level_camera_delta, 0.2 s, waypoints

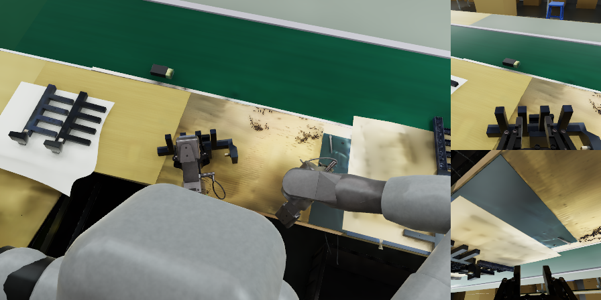R 286 920 391, 49 78 39, -62 0 78, 31. L -90 870 460, -11 34 93, 99 -1 12, 32. Camera 1025, 0 89 45, 100 0 0

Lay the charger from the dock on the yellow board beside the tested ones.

R525499498499506501501 L515511499499500500501
